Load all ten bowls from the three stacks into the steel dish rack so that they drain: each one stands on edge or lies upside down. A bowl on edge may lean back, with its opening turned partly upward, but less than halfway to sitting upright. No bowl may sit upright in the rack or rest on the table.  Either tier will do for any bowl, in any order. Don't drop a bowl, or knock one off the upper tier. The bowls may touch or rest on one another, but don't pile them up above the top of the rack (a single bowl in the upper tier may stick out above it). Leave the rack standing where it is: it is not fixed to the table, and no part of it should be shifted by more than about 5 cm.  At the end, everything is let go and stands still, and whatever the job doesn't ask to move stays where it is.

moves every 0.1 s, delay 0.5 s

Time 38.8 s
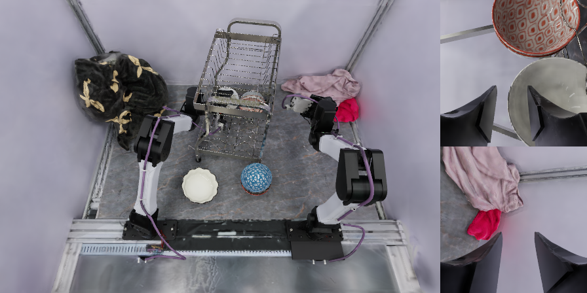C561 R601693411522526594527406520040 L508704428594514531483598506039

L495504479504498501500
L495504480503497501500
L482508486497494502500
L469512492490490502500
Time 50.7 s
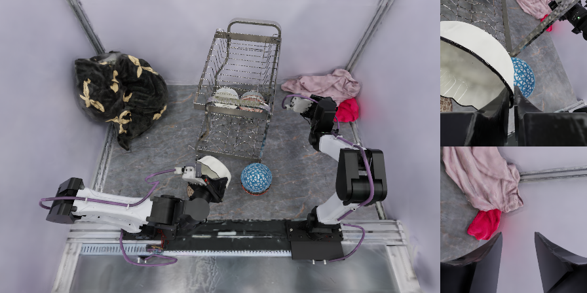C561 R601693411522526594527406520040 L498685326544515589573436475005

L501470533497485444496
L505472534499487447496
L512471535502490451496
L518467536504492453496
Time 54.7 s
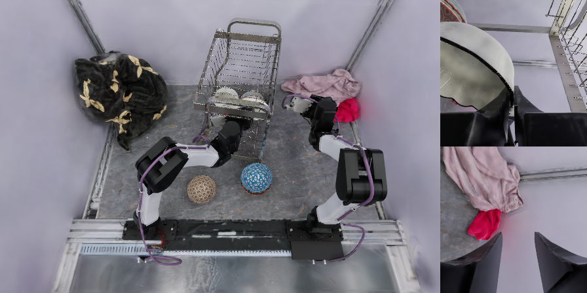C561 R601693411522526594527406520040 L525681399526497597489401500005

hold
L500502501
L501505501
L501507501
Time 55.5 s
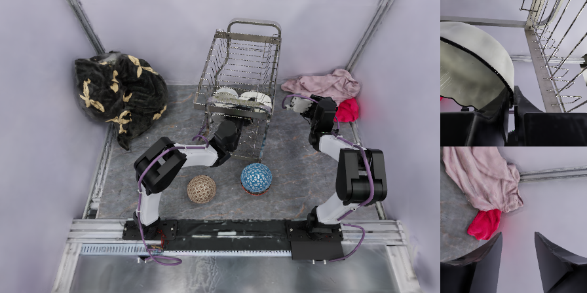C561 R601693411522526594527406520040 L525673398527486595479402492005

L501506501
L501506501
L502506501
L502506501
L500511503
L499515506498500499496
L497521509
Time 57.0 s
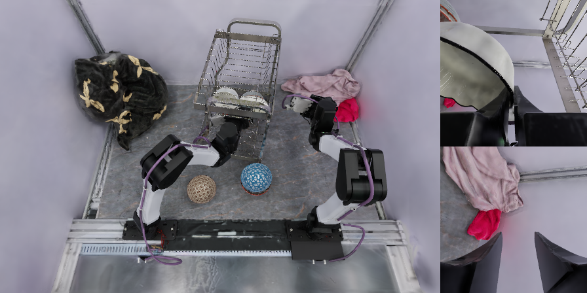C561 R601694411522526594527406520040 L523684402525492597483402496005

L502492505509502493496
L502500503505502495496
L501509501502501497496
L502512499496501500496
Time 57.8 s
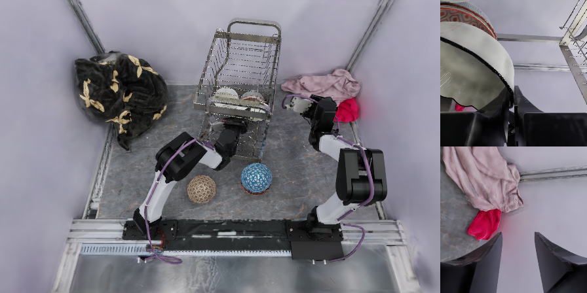C561 R601694411522526594527406520040 L523698406524489596480402493005

L503517499482502507496
L502517499482502507496
L503517499482502507496
L503513500484502506496
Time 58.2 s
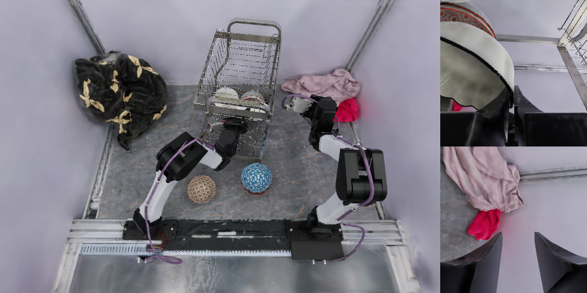C561 R601694411522526594527406520040 L523698406524489596479403494005

L503508501486502505496
L503509500489502504496
L502509499491502504496
L502509499492502504496
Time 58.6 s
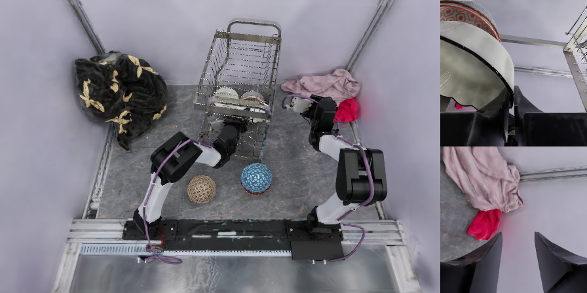C561 R601694411522526594527406520040 L523697406524498597480402503005

L502509498493502504496
L502509498493502504496
L502509498494502504496
L502510498494502504496
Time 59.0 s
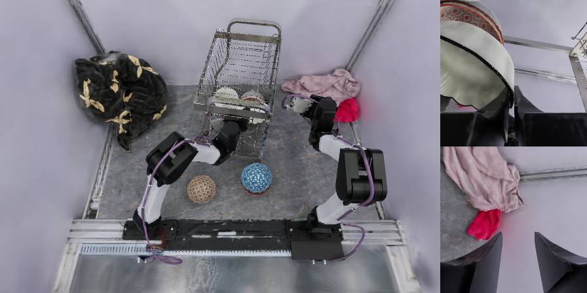C561 R601694411522526594527406520040 L523697407524505597481402510005

L503510498495502504496
L502510498496501503496
L502509498497501503496
L502509498497501502496
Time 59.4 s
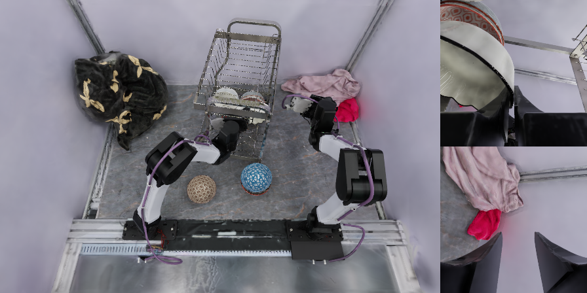C561 R601694411522526594527406520040 L523697407524507597481403512005

L501509499498501502496
L501509499498501502496
L500509499
L501509499
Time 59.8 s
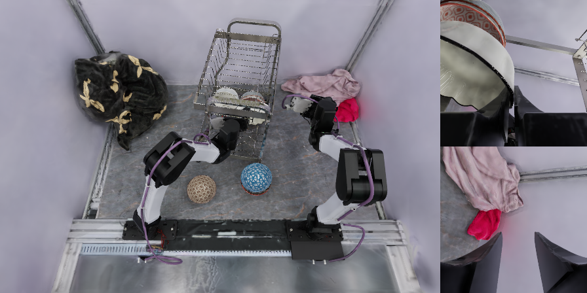C561 R601694411522526594527406520040 L523697407525510596482403514005

L501508499
L501508499
L500508499
L500508499
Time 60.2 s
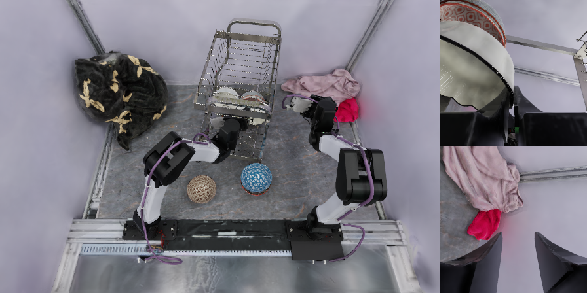C561 R601694411522526594527406520040 L523697407525510596483403515005

L501508499
L501508499
L500508499
L495490503503497499536
L490472507507494496536
L489472507507494496530
L489468507509493495500
L487466500509493495500
L484465493509493494500
L483464486509493494500
L480463482509492494500
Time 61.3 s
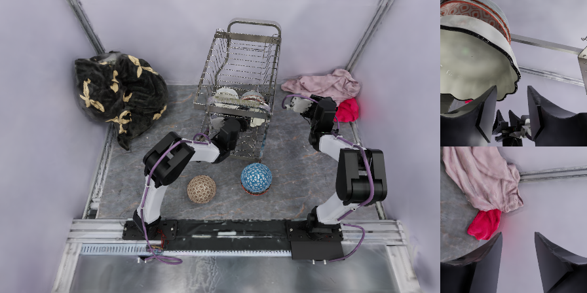C561 R601694411522526594527406520040 L524699406526512596484403517039

L484461479509492493500
L488461477509493493500
L495464472508494493500
L499467469508494493500
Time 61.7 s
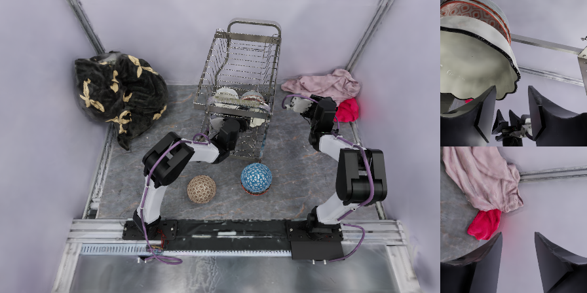C561 R601694411522526594527406520040 L523699406526513596484403517040

L499473466507492494500
L497478465506490495500
L488484465505487498500
L481487465505484501500
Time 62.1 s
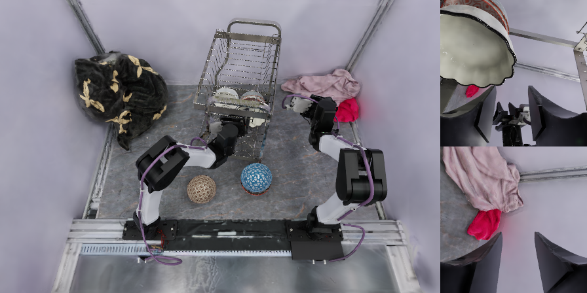C561 R601694411522526594527406520040 L522696398527513595484403517040

L472493462506483509500
L466498460506482516500
L464500459508488526500
L463499460509493534500
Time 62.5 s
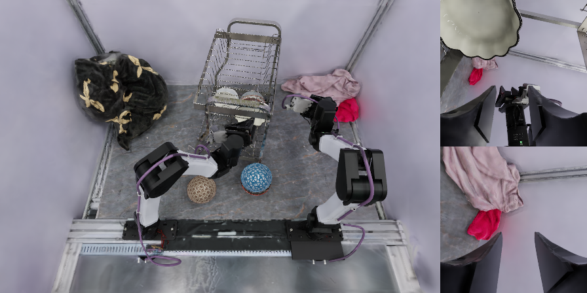C561 R601694411522526594527406520040 L526696386529513595486403518040

L465495467510499539500
L468493473510503541500
L473493480511507542500
L475498483511510544500
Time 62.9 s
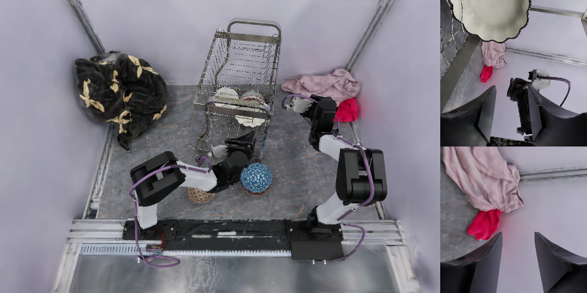C561 R601694411522526594527406520040 L524699371523515596495402517040

L479502484512514546500
L483504483512517547500
L485504484512520548500
L487504484513522548500
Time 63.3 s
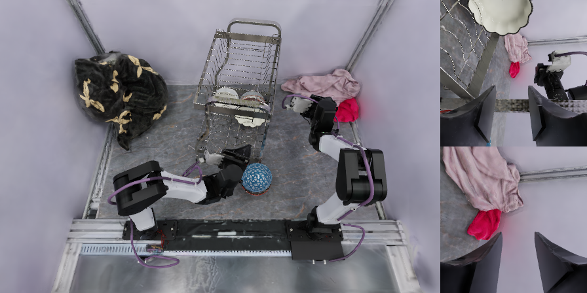C561 R601694411522526594527406520040 L518699359525517595528404510040

L486505485513523548500
L487506487514524548500
L487505488515526548500
L489502490516527547500
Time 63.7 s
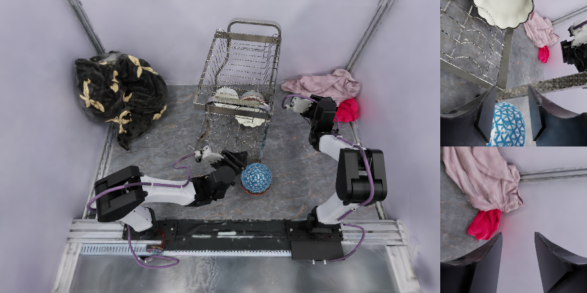C561 R601694411522526594527406520040 L513700353533521592563422495040

L491495493516529544500
L494488495517530542500
L494486497517530539500
L493488498517531538500
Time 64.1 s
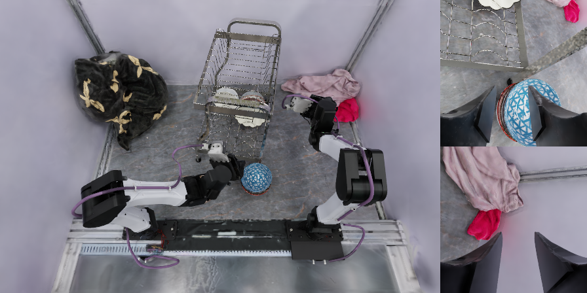C561 R601694411522526594527406520040 L510703347545532584585456471040

L492491499516530536500
L492491500516530534500
L492490502515530532500
L493491503515530530500
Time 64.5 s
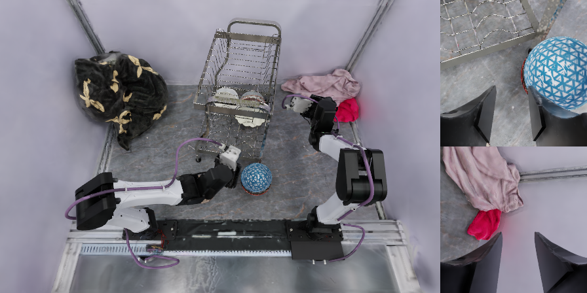C561 R601694411522526594527406520040 L507707342552547571581497442040

L493492504514531531500
L492495504514533532500
L492498505514535534500
L491501504513537535500
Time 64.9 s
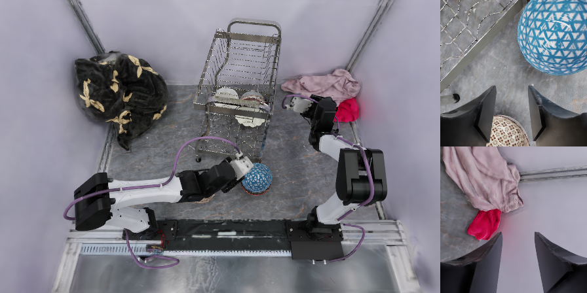C561 R601694411522526594527406520040 L504709337553562558554527421040

L491502504512539535500
L491501504511541535500
L492500503511542535500
L492501503510543535500
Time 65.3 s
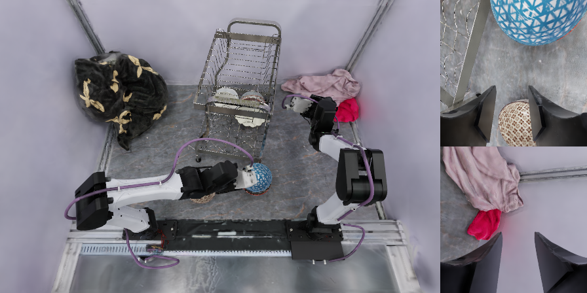C561 R601694411522526594527406520040 L501710334549574545516543411040

L492501503509543534500
L492502503507543534500
L493501502506544534500
L494501503505544533500
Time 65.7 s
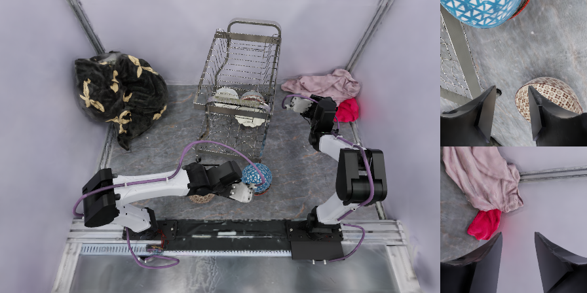C561 R601694411522526594527406520040 L496713333535588533469544416040

L493501503504543533500
L493500504504543533500
L493499505503540531500
L494499507503539529500
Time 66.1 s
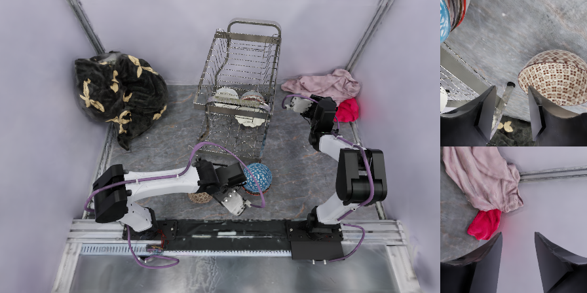C561 R601694411522526594527406520040 L492715331515596524428527436040

L496498508504532524500
L499498508504526519500
L502497509505518512500
L504495510506513508500
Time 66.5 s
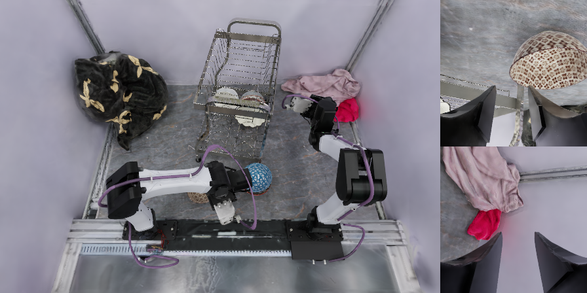C561 R601694411522526594527406520040 L489718329494598518406501467040

L505494511506509505500
L505494511507508503500
L506495511507507503500
L505495511507507502500
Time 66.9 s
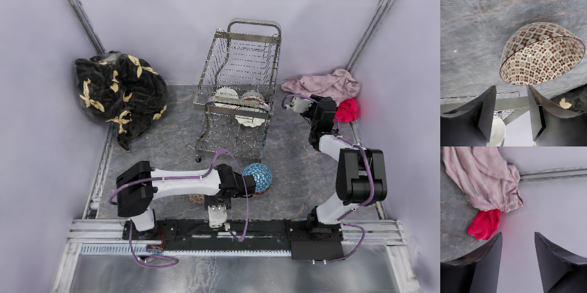C561 R601694411522526594527406520040 L487719327480596518402481490040

L505496510506506502500
L504496509505504501500
L503497506503502500500
L502498503
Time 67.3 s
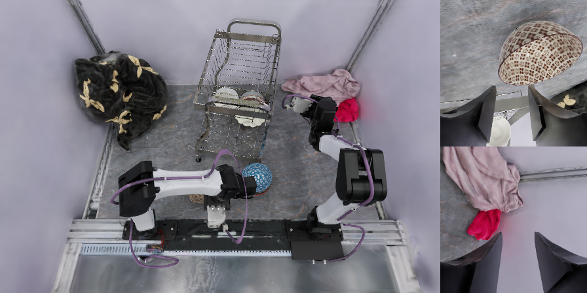C561 R601694411522526594527406520040 L486719327476595519403477496040

hold
hold
hold
hold
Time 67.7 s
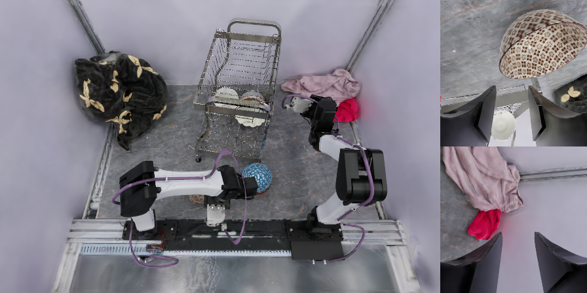C561 R601694411522526594527406520040 L487718329476594524403475500040

L505510502501499499500
L509519504
L508528504
L504532503
L495531501
L487531500500499502500
L488523499
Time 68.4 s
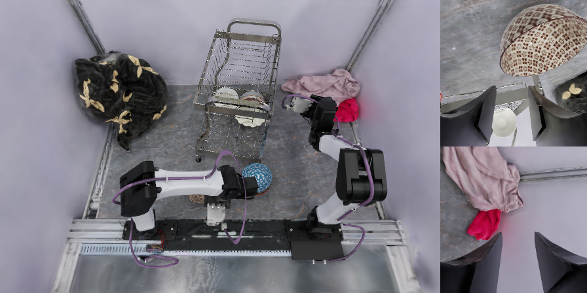C561 R601694411522526594527406520040 L488719330476594526403475501040

L491516500
L494509500500500502461
L493508500500500502461
L491507499500500503475
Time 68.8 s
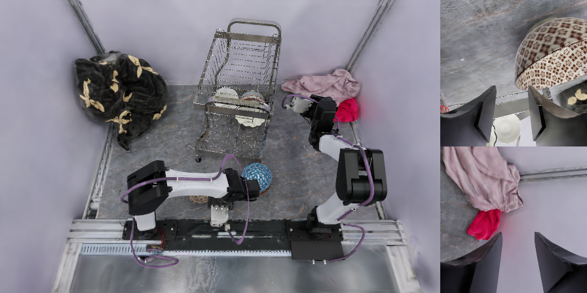C561 R601694411522526594527406520040 L490725331477594526403476501040

L492508498499500502495
L493509497498500502495
L493508497498499502495
L494508496497499501495
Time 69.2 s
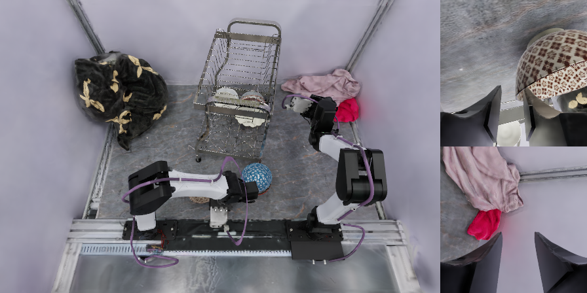C561 R601694411522526594527406520040 L489729331477593527403476501016

L494508495497499501495
L495508495496499501495
L496508495496499501495
L491498493495499503495
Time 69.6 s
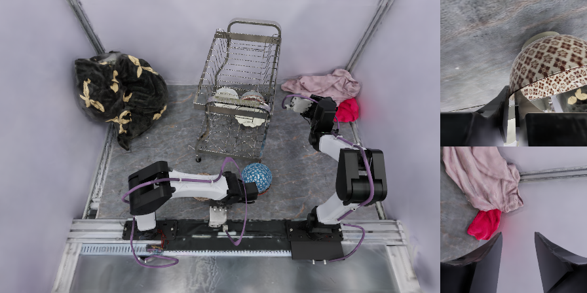C561 R601694411522526594527406520040 L489729332476592530403474501006

L486489492495499505495
L491477493495499503495
L496465495496499501495
L500466496497499499495
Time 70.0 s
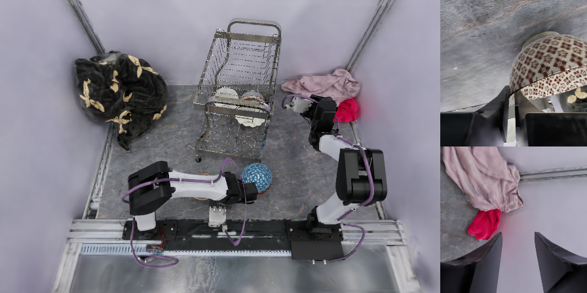C561 R601694411522526594527406520040 L489729332476592531403474501006

L503468500
L500473502
L498477503
L499477503
L500477504
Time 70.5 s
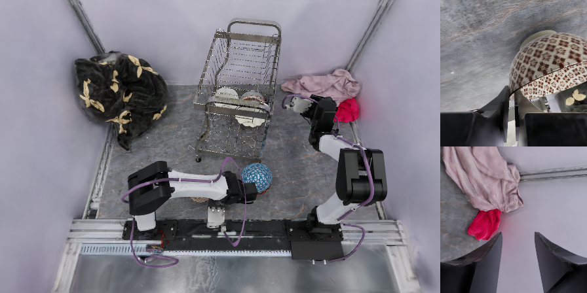C561 R601694411522526594527406520040 L487728330473593526404471502006

L500480504
L499486503
L497494503
L497499503
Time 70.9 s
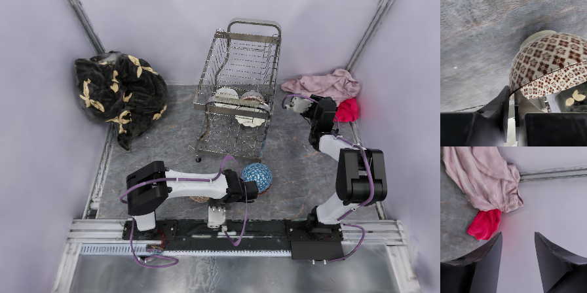C561 R601694411522526594527406520040 L487726329473593524404472502006

L499501503
L501501503
L501501502
L501501502
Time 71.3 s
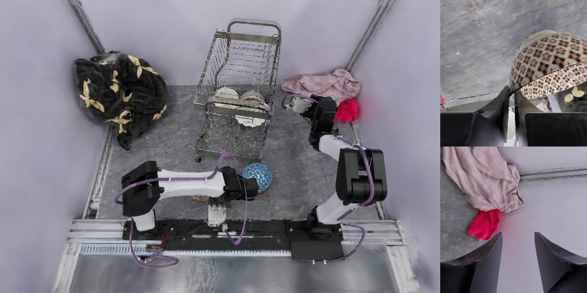C561 R601694411522526594527406520040 L488720329476594525403475502006

L501502501
L501502501
L501502500
L502502500
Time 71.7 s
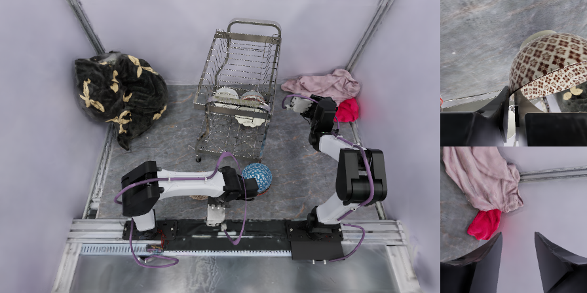C561 R601694411522526594527406520040 L487720330475593526404473502006

L502502500
L502502500
L501502500
L501502500
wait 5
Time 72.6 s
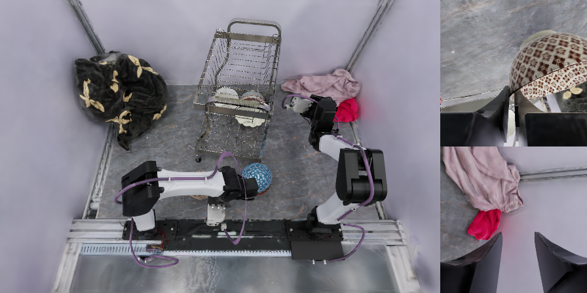C561 R601694411522526594527406520040 L487720330475593526404473501006

L508496504504496490496
L516491509508492479496
L521480515513487466496
L521469519517484456496
L518458521519481449496
L519453522519480445496
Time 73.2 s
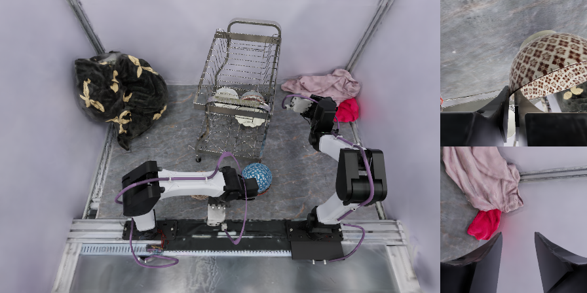C561 R601694411522526594527406520040 L488720330475593527403474501006

L519451523519479442496
L519448524518478441496
L519445523517478438496
L518439522516478436496
